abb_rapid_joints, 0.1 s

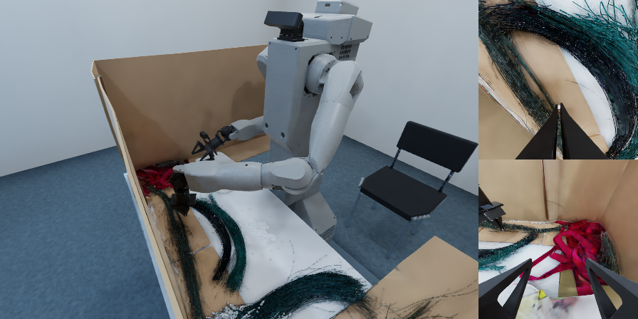R joints 31 -3 -2 125 -4 -26 1, 444 -246 133, 93 1 -37, 1 -100 0, 89. L joints 51 21 -68 -69 -33 12 80, 640 15 52, 0 -3 -100, -85 53 -2, 4. Camera 850 728 821, -47 -68 -56, -82 57 0
T_ROB_R: MoveAbsJ [31.0,-3.4,-2.4,124.7,-4.0,-25.8,1.3], vmax, fine, tool0;
T_ROB_R: g_MoveTo 89.0;
T_ROB_L: MoveAbsJ [50.9,21.1,-68.1,-69.0,-32.8,11.9,80.3], vmax, fine, tool0;
T_ROB_L: g_MoveTo 3.9;

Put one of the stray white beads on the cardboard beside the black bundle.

T_ROB_R: g_MoveTo 88.8;
T_ROB_L: MoveAbsJ [50.1,19.5,-68.9,-65.6,-32.6,10.0,78.7], vmax, fine, tool0;
T_ROB_L: g_MoveTo 0.0;
